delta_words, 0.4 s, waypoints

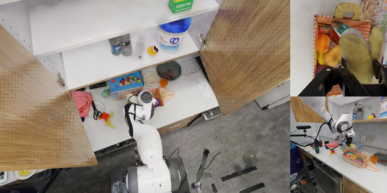R -37 1121 457, -13 93 35, -32 -37 87, 44. Camera 1356, 0 92 39, 100 0 0

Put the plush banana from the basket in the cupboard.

R right 2 up 9 near 25 tipnear 2 tipright 1 close 41
